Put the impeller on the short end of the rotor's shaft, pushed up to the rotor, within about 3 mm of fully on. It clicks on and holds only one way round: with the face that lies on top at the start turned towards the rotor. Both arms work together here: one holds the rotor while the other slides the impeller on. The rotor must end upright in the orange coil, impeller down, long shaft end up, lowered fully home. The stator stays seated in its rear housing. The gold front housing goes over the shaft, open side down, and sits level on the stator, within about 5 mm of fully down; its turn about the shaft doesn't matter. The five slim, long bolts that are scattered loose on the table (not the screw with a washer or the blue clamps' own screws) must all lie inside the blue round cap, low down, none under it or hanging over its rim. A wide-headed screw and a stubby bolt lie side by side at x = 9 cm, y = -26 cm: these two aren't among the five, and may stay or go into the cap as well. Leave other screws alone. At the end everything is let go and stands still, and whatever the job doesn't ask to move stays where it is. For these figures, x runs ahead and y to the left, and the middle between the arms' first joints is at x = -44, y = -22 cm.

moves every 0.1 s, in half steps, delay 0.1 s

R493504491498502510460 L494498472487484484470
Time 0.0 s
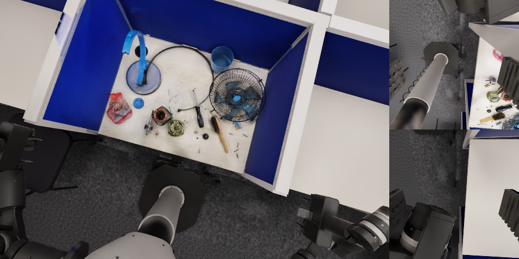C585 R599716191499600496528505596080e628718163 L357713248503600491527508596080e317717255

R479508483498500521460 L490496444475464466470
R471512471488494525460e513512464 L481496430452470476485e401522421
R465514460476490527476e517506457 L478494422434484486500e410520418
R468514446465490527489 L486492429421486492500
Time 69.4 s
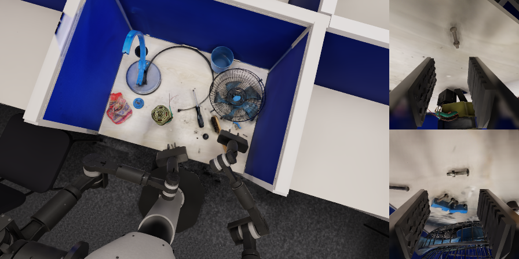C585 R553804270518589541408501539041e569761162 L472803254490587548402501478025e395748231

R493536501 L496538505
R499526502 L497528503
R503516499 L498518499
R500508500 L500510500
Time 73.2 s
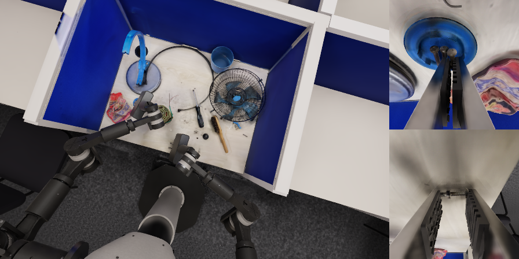C585 R470810253459590512471500404021e557751179 L423808309456587523454500411002e383737248

R500500500500500500514 L500500500500498500514
R502500501500500500511 L502500501500498500509
R500500500500500500505 L499488502
L496476505
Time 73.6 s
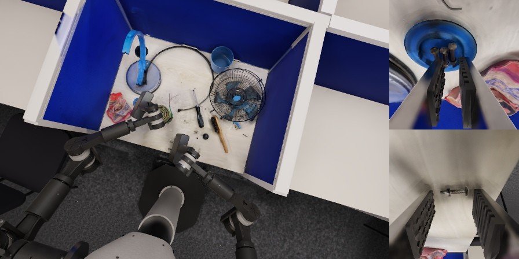C585 R470810253459590512471500404032e557751179 L423807309456587523454500411012e382738248

R501490498e515490511 L496470483500510494524
R499482497e518486514 L498466462501520487524
R513472499502508501500 L504470432502534479510
R524464499501518503500 L507472410504546474500
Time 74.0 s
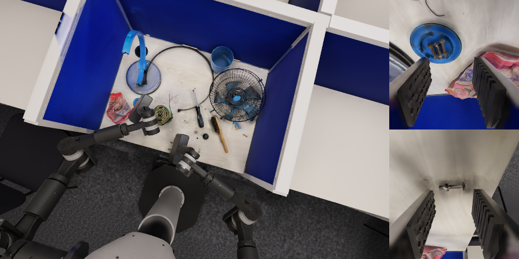C585 R470807253459590513470500405032e559750180 L425800303465589528444505417035e373740247

R545464497505536504504 L517484395505556476500
R562466495507552505500 L530494389508562480500
R575476490505562504500 L551500391509562489500
R586482490507570505500 L565504399512560496500
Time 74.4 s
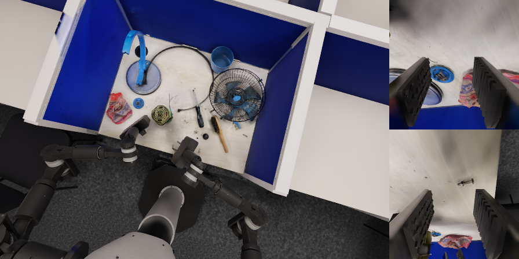C585 R481799253463589529441502419035e566755172 L432796282496591542416520449035e353748240

R588486491509570506500 L585508414512556503500
R586492490506570507500 L596508425511554511500e557512489
R583494493505570509500 L606514437510552517500e585508494
R581492496508570507500 L609524439506548522500
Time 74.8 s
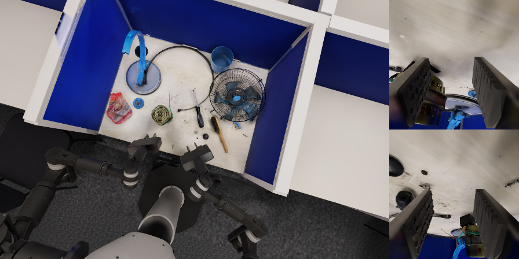C585 R500795253482585550407503463035e567763156 L450797265512587548402518492035e357750238

R583498497506572507500 L599520454506540522500
R586504501504572506500 L592514464505534519500
R587504505507570505500 L564510476503522514500
R586504507507570505500 L542504487503512508500
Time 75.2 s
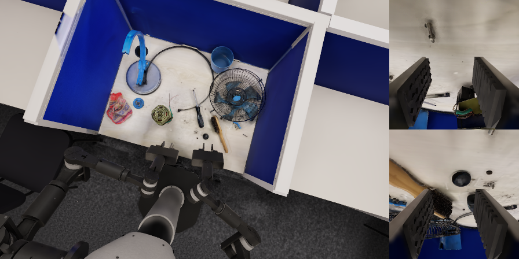C585 R521794253510581557402499518035e560768148 L469802255513587548402503521035e375748238

R590504513507572505500 L521500496501506503500
R590504517509572506500 L506498500
R588506518509572506500
R591512520506572507500
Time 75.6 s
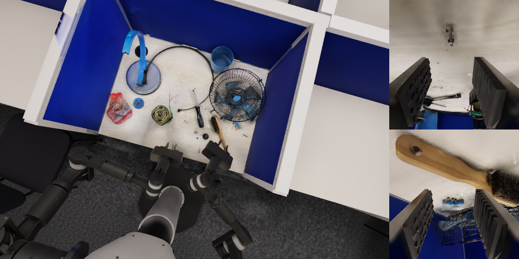C585 R541796255537579549427493568035e552768149 L472802254512587548403500525035e380747238

R590514524506570507500
R591514526509572506500
R581514524507564505500
R568512523505554504500e513466570
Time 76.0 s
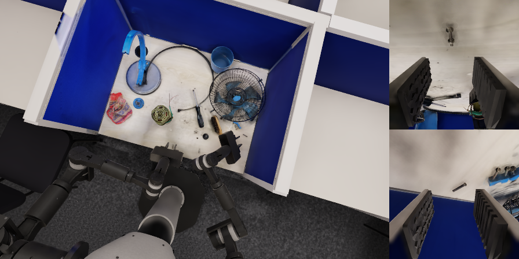C585 R562800259555579527474486595035e547764160 L472802254512587548403500525035e380747238

R552508517503536503500e524472553
R542498513503520499500
R521498506503510499500
R506500500
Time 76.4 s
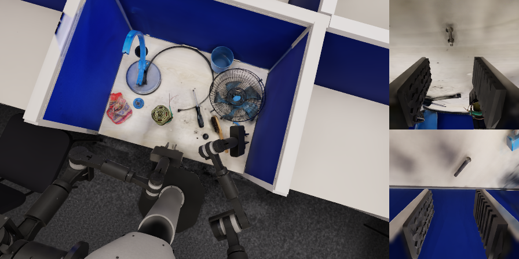C585 R571801263559579516498482598035e549759169 L472802254512587548403500525035e380747238

hold
hold
R500510506500496504484 L503512499500496500486
R500518511501492507484 L503524499500492500486
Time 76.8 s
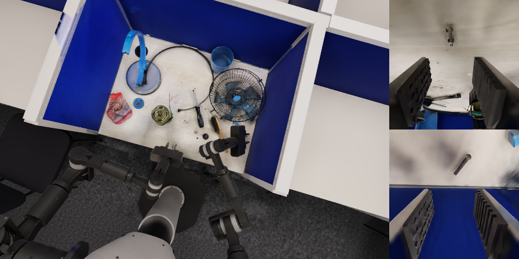C585 R571801263559579516498482598030e549759170 L472802254512587548403500524031e380747238

R507530509500492504495 L503534499500492500495
R513538510500492504500e532502496 L502540501500492500500
R511528505e533500498 L497530501
R511510505503502499500 L495520502
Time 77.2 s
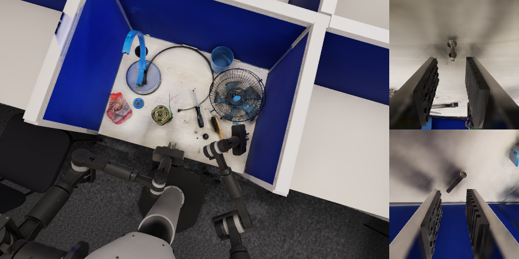C585 R572808265554582519493482598021e552759169 L473809255509587549402500519023e382749236

R503502503 L495510502
L497504501
R501504498500500500490e518496503 L500502500502498501477
R500508500500500500490e520496504 L500502500502498501477
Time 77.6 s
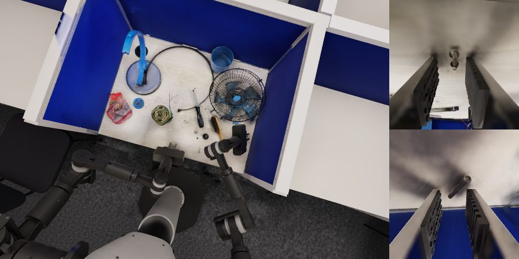C585 R573809265554582519494481598018e554759169 L473811255509587549402500519015e382749235

R506502502500500500485 L500502500500500500493
R503498499500500500487 L500500500500500500495
L500500500500500500495
L500500500500500500495
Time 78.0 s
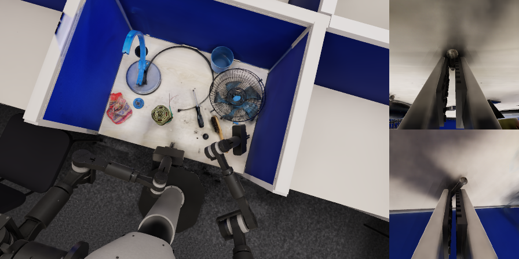C585 R573809265554582519494481598004e557759169 L473811255509586550402500518006e382749235

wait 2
R500502500500500500514
R499506502500500500507
R500506500
R500508500
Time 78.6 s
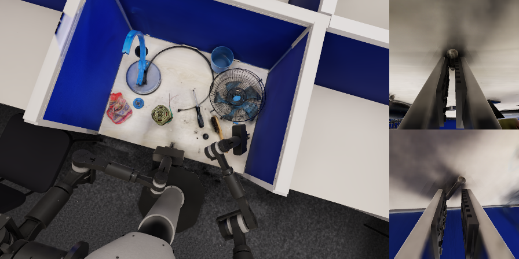C585 R573809266554582520494480598012e557759169 L473811255509586550402500518006e382749235

R499506497499500502489e516496504
R499498497500500500489e519494506
R500500500500500500505
R500500500500500500505
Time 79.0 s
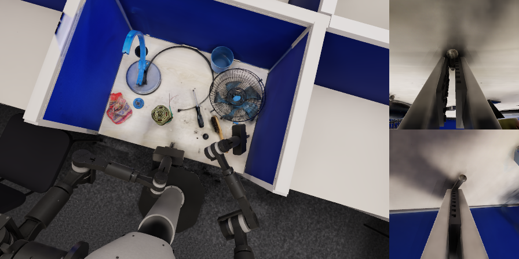C585 R573809266554581520494480598000e558758170 L473811255509586550402500518006e382749235

R494508498498500504505
R498502499499500502505
R498502499500500500505
hold
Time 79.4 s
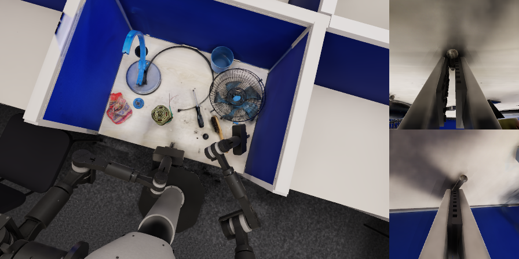C585 R573809266554582520494480598000e559758170 L473811255509586550402500518006e382749235

R498502499500500500505
R499492497
R499484497
R499482497500500500519
R497482497500500500519
R499490497500500500505
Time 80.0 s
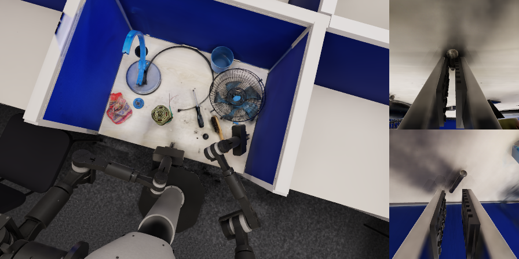C585 R572807265554582520494480598017e559758170 L473811255509586550402500518006e382749235

Re510498502
Re510498502
hold
hold
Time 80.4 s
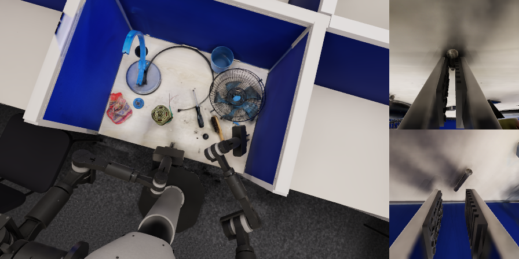C585 R573807264554582519494481598019e560758170 L473811255509586550402500518006e382749235

hold
R499502502497498497500
R502504501494496493500
R498502506491492490500
R494502510487488484500
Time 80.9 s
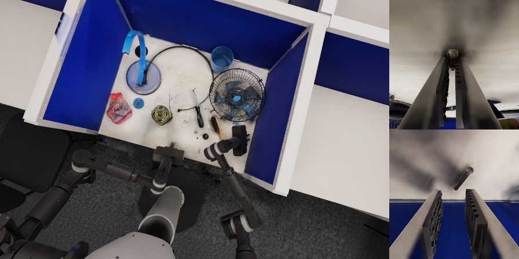C585 R573807264556581518492484598019e560757171 L473811255509586550402500518006e382749235

R495504513489488485500
R495508511491490490500
R502508505494496493500e507488514
R508506501e513492510
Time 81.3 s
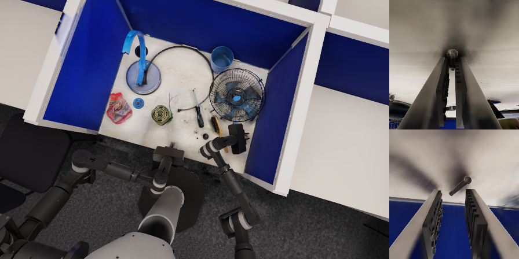C585 R572808266561577516484492598019e558755174 L473811255509586550402500518006e382749235

R506500502
R504500500
hold
hold
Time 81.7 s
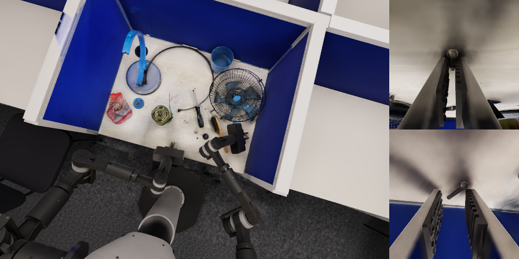C585 R572809266562577516483493598019e559754175 L473811255509586550402500518006e382749235

R500504500
R500504500
R500502500
R500504500
R500500500
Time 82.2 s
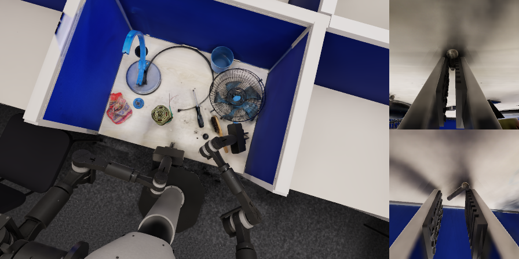C585 R573809266562577516483493598019e559754175 L473811255509586550402500518006e382749235

R500500500
hold
hold
R500500500500500500480
R500500500500500500480
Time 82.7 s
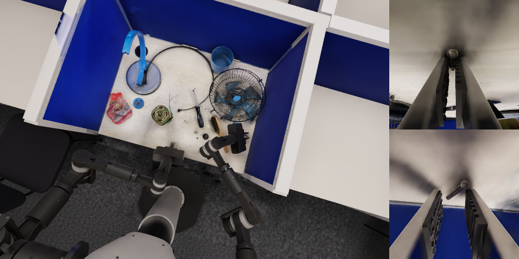C585 R573809266563576516483493598012e559754175 L473811255509586550402500518006e382749235

hold
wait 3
R500500496 L503488499
R498498488 L507476499
R496490479 L491468511500496496495
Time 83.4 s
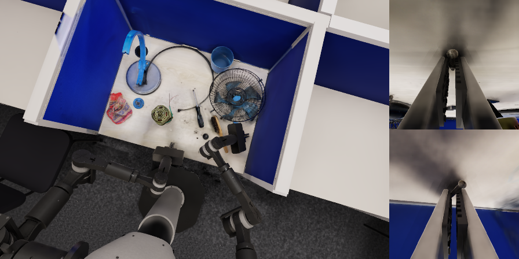C585 R573809266563576517483493598004e559755175 L472810255508586550402499518006e381749235

R493482474 L472464521499492493495
R477474471497494501496 L444468531498484488495
R463468470496488500496 L423472540498476484495
R431470474494476500496 L406478555494470483495
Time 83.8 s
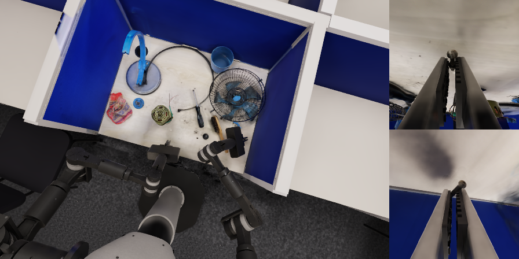C585 R569804261562577517481494598004e560757171 L466802259511587549401507509006e374749238

R404474480492466503496 L397484562493464480495
R386478488492458503496 L393488571493460484495
R378480491490452503496 L395492572490460487495
R376484492492448503496 L401492583491454490495e445504491
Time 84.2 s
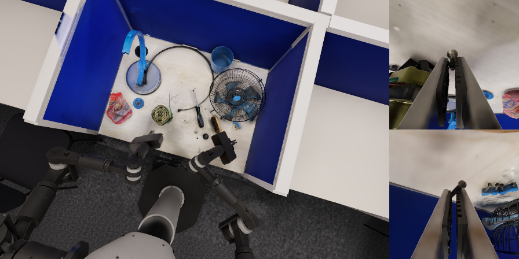C585 R550798257556578528455500589004e557759168 L445798272509587548404520482006e356750238

R374488496496446505496 L404492593489448495495e469500496
R377494493497446503496 L427498593488446502495
R385500492497446501496 L451500594489444506495
R382504493501444503496 L476508596489442515495
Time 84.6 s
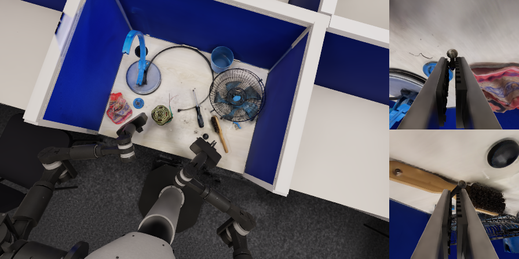C585 R524796257539581544423502564004e554760166 L426799291492591540419518444006e352749239

R379506496503442503496 L494512599492440525495
R379512496504438502496 L516516582496452524495
R383516495506438500497 L522522567499462523495
R392526495507440499497e507504492 L522520541500476517495
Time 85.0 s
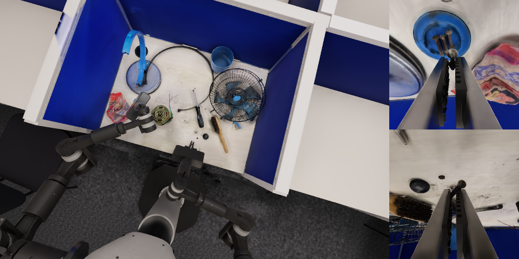C585 R495798256512580559402499522004e554760165 L423803310463589527446503416006e375741247

R398532495508442497497e506502496 L519514523501488509495
R419534493505456498497 L509516506
R443534496505466498497 L504514495
R500500500500500500497 L500500500
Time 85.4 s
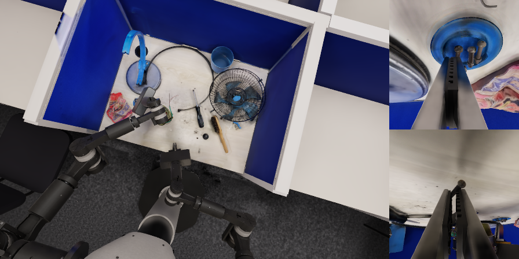C585 R474804255488577563402500482004e555761165 L426807314455587523454500411000e390735247

R500500500500500500497 L500500500
R478506500502488501497
R496504498
hold
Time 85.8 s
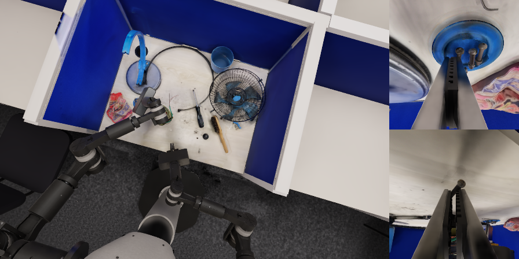C585 R472805254486577563402500479004e556760165 L426807314455587523454500411000e390735247

hold
R498510499 L494490504500500500540
R494518498 L487482510500500500540
R494520498500498500497 L482476512500500500528
R496518498500496500497 L478470512500500500508
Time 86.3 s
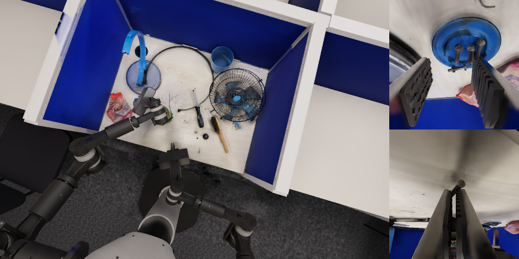C585 R472807255486577562402500478004e556760165 L425806314455587523454500411037e389735248

R499512497501498498514 L483476510
R500504500501500498511 L488484508
R497488501 L494494504
R497472503501500503500
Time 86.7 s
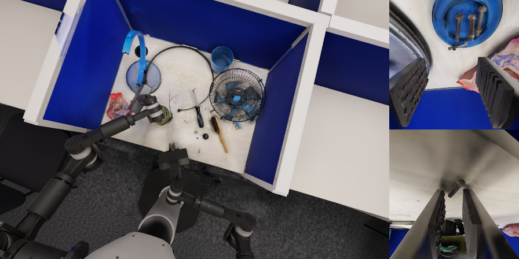C585 R472809255486577563403501477015e556761165 L422801316456587523454500411041e385735249

R513464495505498504540
R534464481508496501540
R558466463514492503539
R576470451520490508519
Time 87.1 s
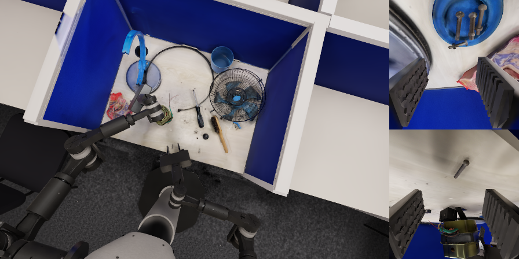C585 R475801252482573566403500474058e563761161 L422801316456587523454500411041e385734250

R601480442522490509500
R617484435525490508500
R620486432525490508500e624492345
R619490432523490507500e607478334
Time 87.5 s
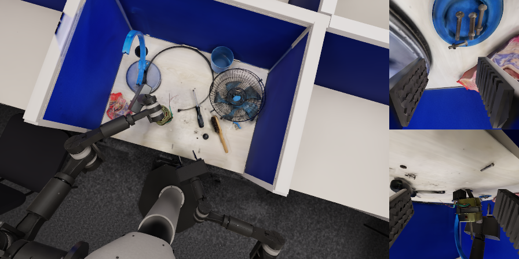C585 R494794240470556577407499464070e588761141 L422801316456587523454500411041e385734250

R611498435519492506500
R601502442518492503500
R573502459513496501500
R544506472504498500500
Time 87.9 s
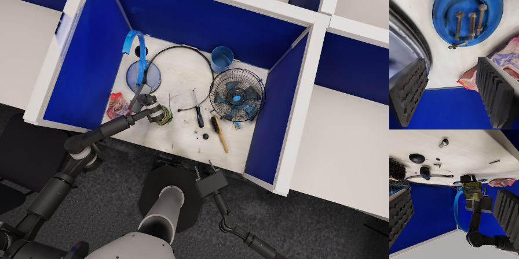C585 R513790229461541582410500457070e605756113 L422801316456587523454500411041e385734250

R520504489e498496462
R506502496e490504481
hold
hold
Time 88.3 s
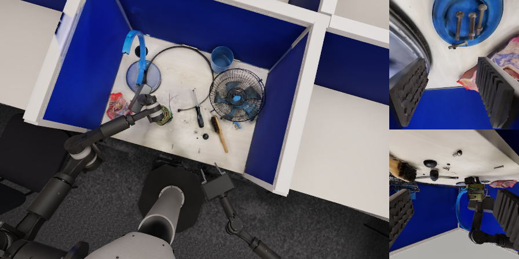C585 R518791226461540583410501457070e607754105 L422801316456587523454500411041e385734250

hold
hold
L501504498499490497491
L499510497500482494491
L492518499497472490500
